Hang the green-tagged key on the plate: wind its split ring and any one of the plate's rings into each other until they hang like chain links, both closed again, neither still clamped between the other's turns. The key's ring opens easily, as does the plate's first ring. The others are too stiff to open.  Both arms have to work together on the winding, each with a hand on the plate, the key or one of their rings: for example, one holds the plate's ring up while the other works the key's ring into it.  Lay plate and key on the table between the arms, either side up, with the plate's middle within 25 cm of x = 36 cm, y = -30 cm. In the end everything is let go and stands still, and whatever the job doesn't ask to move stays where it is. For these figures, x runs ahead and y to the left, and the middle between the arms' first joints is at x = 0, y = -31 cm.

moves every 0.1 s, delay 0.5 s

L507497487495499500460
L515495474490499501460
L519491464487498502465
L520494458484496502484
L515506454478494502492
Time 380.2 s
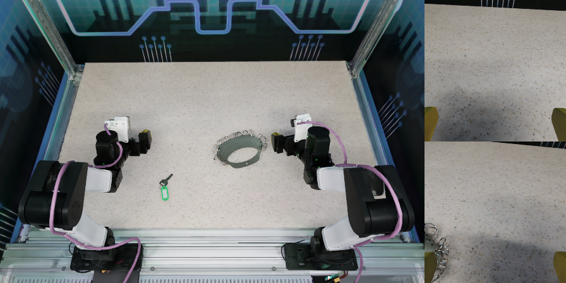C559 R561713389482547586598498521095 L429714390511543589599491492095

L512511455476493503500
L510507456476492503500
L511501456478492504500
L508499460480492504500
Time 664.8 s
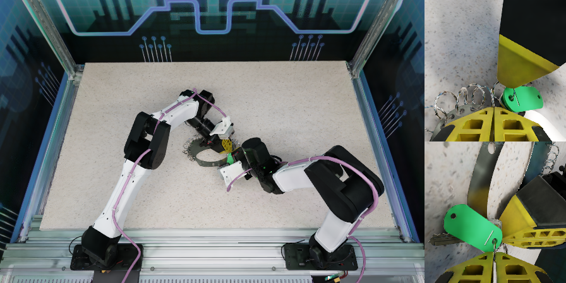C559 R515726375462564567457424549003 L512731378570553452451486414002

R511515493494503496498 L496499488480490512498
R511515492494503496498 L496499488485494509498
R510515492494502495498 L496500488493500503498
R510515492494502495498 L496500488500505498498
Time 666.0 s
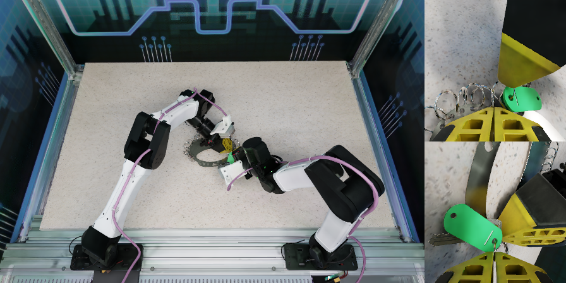C559 R516726376462564567458424549003 L513731378570553453453485413002

R510515492494502495498 L495499486479490512498
R510515491494502495498 L496500487484494509498
R509515491494502495498 L495500487492500504498
R509515491493502495498 L495499487497503500498
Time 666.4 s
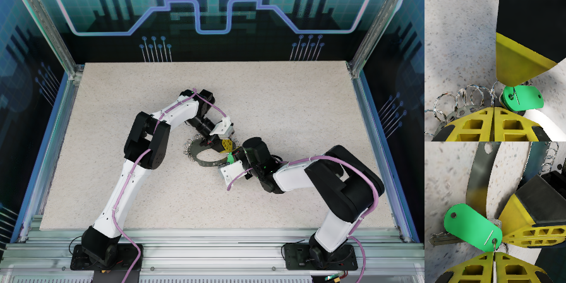C559 R516726376462564567458424549003 L513731378570553453452487413002

R509515491493501496498 L495500487499505498498
R508515491494501496498 L495500487502507497498
R508514491494501496498 L495500487501507497498
R508515491494502496498 L495499487499505499498
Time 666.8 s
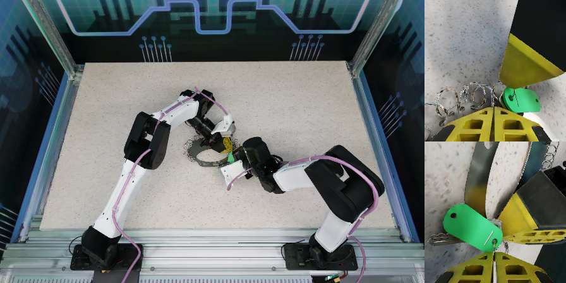C559 R516726376463564567458424549003 L513731378570553453459476412002

R509516491493502495498 L496499486497504500498
R509515491494502495498 L496499486496503501498
R509515491494502495498 L496500486496503501498
R509515492494502495498 L496499486496503501498
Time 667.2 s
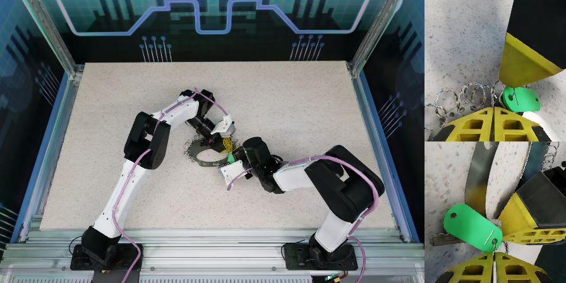C559 R516726376462564567458424549003 L513731378570553453456479412002

R509515491494502495498 L495500486496503501498
R509515491494502495498 L496499486496503501498
R509515491494502495498 L496500486495503501498
R509515491494502495498 L496500486495503501498
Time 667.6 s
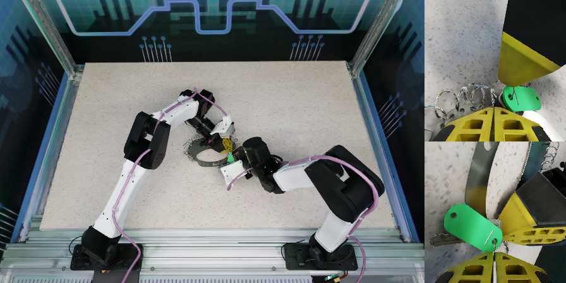C559 R516726376462564567458424549003 L513731378570553453455482413002

R509515491494502495498 L496499486495503501498
R509515491494502495498 L496499486495502501498
R509515491494502495498 L496499486495502501498
R509516491493502495498 L497499488493500502498
R510516491493502495498 L499498490491498502498
R509516491493502495498 L499498490486494506498
R509515491494502495498 L499498489481490510498
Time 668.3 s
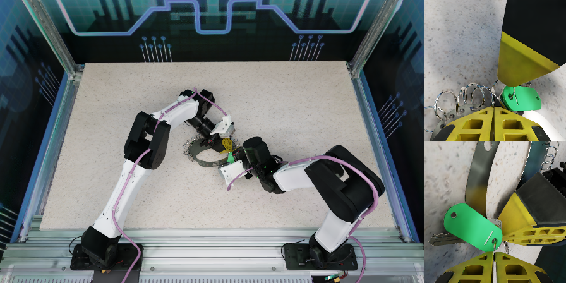C559 R516726376462564567458424549003 L513731378570553453454483413002

R509515491494502495498 L499498490482492508498
R508515491493501495498 L499498490486494506498
R507515490493501496498 L498498490494500501498
R507515490493500496498 L498499489500505496498
R507515490493500496498 L498499489506509492498
R507515490493500496498 L498498489510512489498
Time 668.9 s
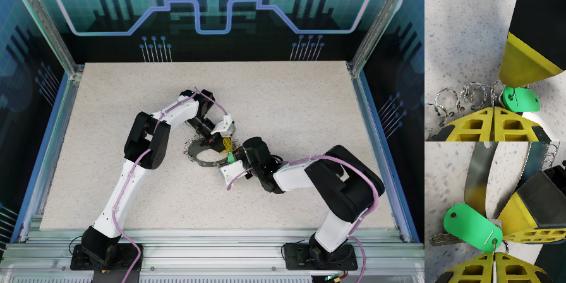C559 R516726376463564567459424550003 L513731378570553453459476412002

R507516490493500496498 L498498489508511491498
R507516490493500496498 L498498488504508494498
R507516490493500496498 L498498487494501500498
R507516490493501495498 L498498487486495505498
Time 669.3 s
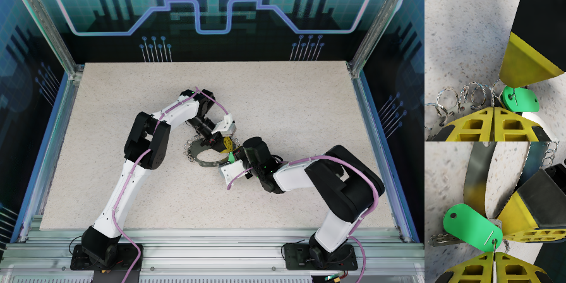C559 R517726376463564568459424550003 L513731379570554453459476412002

R507516490493501495498 L498498487480491509498
R507516490493500496498 L498498487476488512498
R507516489493500496498 L498498487480491510498
R506516489493500496498 L498498488485494507498
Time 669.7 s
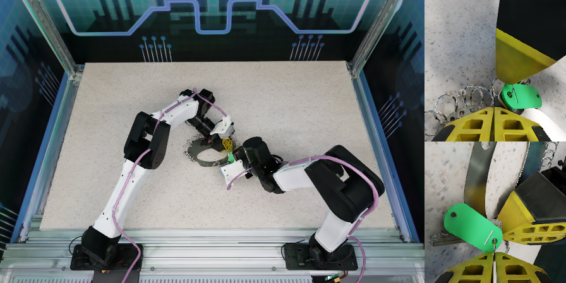C559 R517726376463564568459423549003 L513731379570554454452488413002

R505516488492500496498 L498498488493500501498
R505516488492500496498 L497498488499505497498
R505516488493499496498 L497498488505509493498
R505516488493499496498 L498498488510513490498
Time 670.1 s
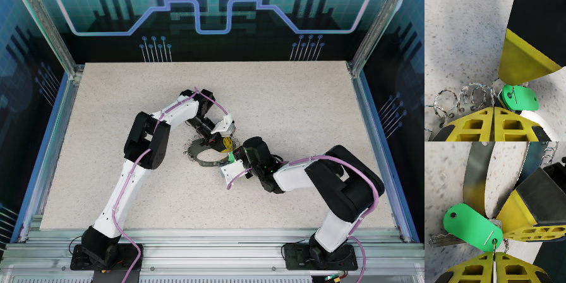C559 R517726377464563568459423549003 L513731379571553453459477412002

R505516488492500496498 L498498487507511491498
R506516488493500496498 L498498487503508494498
R506516489493500495498 L498498487494502500498
R507516489493500495498 L498498486486496505498
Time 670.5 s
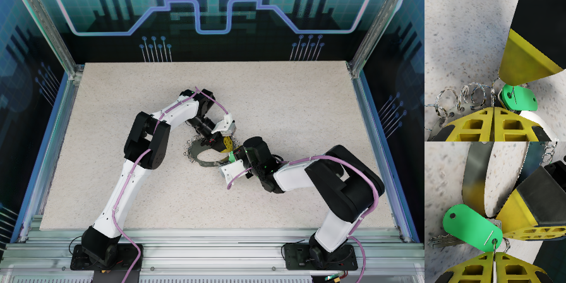C559 R517726377464563568459423550003 L513731379570554453459477412002

R506516489493500495498 L498498486480492509498
R506516489493500495498 L498498486476488512498
R506517488493500495498 L498498486479490510498
R505516488492500496498 L498498487483494507498
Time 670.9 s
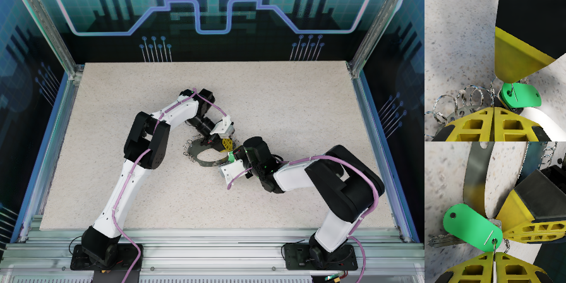C559 R517726377463563568459423549003 L513731379571554454452488413002

R505516488492499496498 L497498487492500502498
R505516488493499496498 L497498487496503499498
R505516488493499496498 L497498487499505497498
R505516488493499496498 L497498488500506496498
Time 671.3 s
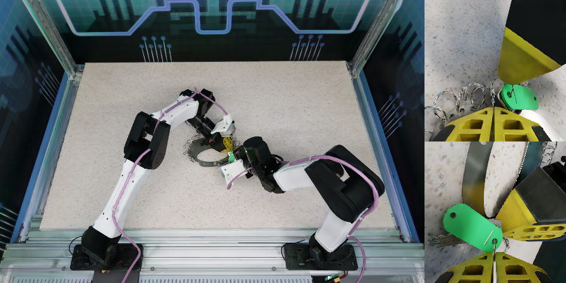C559 R517726377464563569459423549003 L513731379571553453459478412002

R505516488493499496498 L498498487499505496498
R505516488493499496498 L498498487498504497498
R505516489493499496498 L497498487497503498498
R505516488493499496498 L497498487496503499498
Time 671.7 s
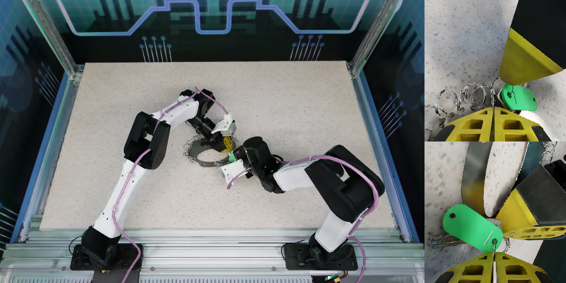C559 R517726377464563569459423550003 L513731379571554454460475412002

R505516488493499496498 L498498487496503499498
R505516488493499496498 L498498487496503499498
R505516488493499496498 L498498487496503499498
R505516489493499496498 L498498487495503499498
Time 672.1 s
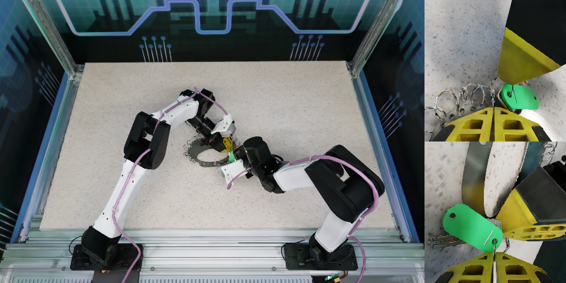C559 R517726377464563568459423550003 L513731379571554454458479412002

R505516489493499496498 L498498487495502499498
R505516489493499496498 L498498487495502500498
R505516488493499496498 L498498487495502500498
R505516489493499496498 L498498487495502500498
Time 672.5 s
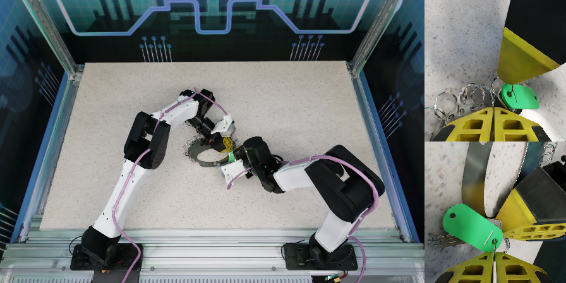C559 R517726377464563568459423550003 L513731379571553454457480412002

R505516489493499496498 L498498487495502500498
R505516489493499496498 L500497489496502498498
R505516488493499496498 L502495490496502496498
R505516489493499496498 L502495490491498499498
R505516489493499496498 L502495490486495503498
R505516489493499496498 L501495490487495503498
R505516488493499496498 L501496490489496501498
R505515489493499496498 L501496490496502496498
R504515488493499496498 L501496490503506492498
R504515488493499496498 L501495491508510489498
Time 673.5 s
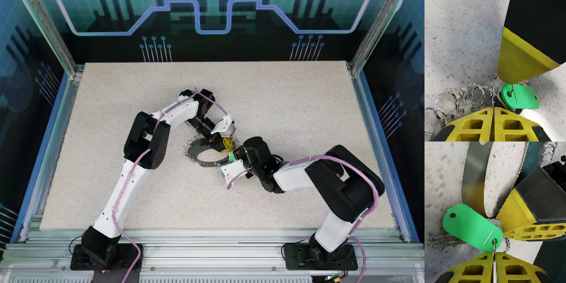C559 R517726377464563568459423550003 L513731379571553454458479412002

R504515489493499496498 L501495490513514486498
R505515489493499496498 L501495490510512488498
R505515489493499496498 L501495490505509491498
R506516489493500495498 L501495489495501497498
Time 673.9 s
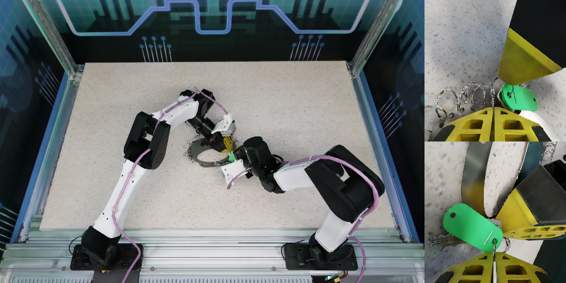C559 R517726377464563569459423550003 L513731379571553454460476412002

R506516489493500495498 L501495489487496503498
R506515489493500495498 L501495489480491507498
R506515489493500495498 L501495489476488510498
R505515489493500496498 L501495489480491508498
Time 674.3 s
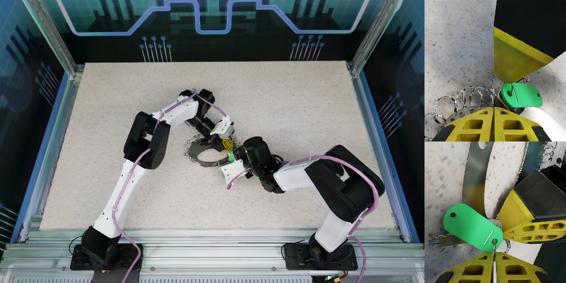C559 R517726377464563568459423550003 L513731379571553454451491413002

R505515489493499496498 L500495490484494504498
R504515489493499496498 L500495490494501498498
R504515488493499496498 L500496490502506493498
R504515489493499496498 L500496490507510490498
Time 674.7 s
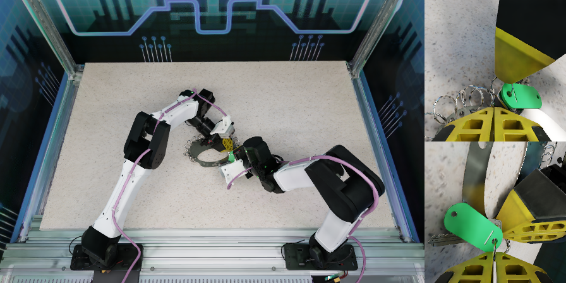C559 R517726377464563568459423550003 L513731379571553454454485412002

R504515489493499496498 L500495490512513487498
R504515489493499496498 L500495490509511488498
R505515489493499496498 L501495490504508491498
R505515489493499496498 L500495489495501498498
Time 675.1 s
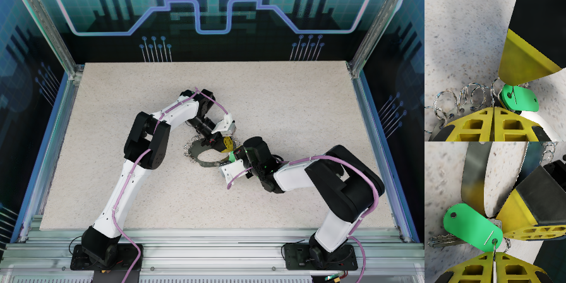C559 R517726377465564569459423550003 L513731379571553454459477412002

R505515489493499495498 L500496489487496503498
R505515489493499495498 L500495489480492507498
R505515489493499496498 L500495489476488510498
R505515489493499496498 L500495489479490508498
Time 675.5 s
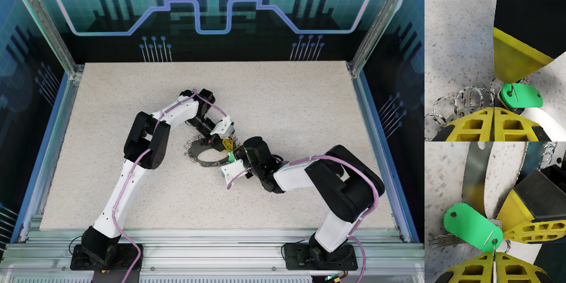C559 R517726377464564568460423550003 L513731379571553454451491413002

R505515489493499496498 L500495489484494505498
R504515488493499496498 L500496490492499500498
R504515488493499496498 L500495490498503496498
R504515488493499496498 L500496490500505494498
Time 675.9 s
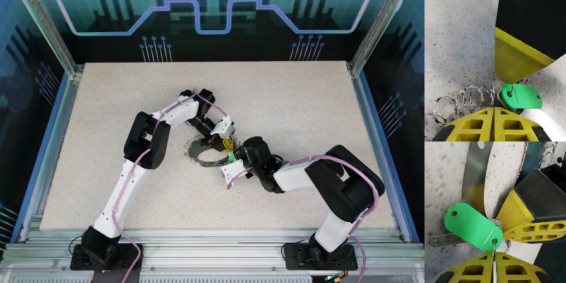C559 R517726377464564568460423550003 L513731379571553454454486412002

R504515488493499496498 L500496490503507492498
R504515488493499496498 L500495490502506493498
R504515489493499496498 L500495490500505494498
R504515489493499496498 L500496490498504495498
